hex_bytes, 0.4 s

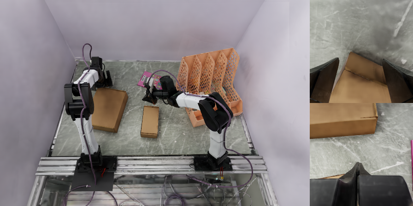R -34 848 547, -89 40 21, 24 2 97, 0. L -307 898 660, -15 88 44, 96 1 29, 84. Camera 943, 3 85 52, 100 -4 0

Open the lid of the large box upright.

8288C3A2B7E2869800FFF7EF7F77FC80B7FC80615A
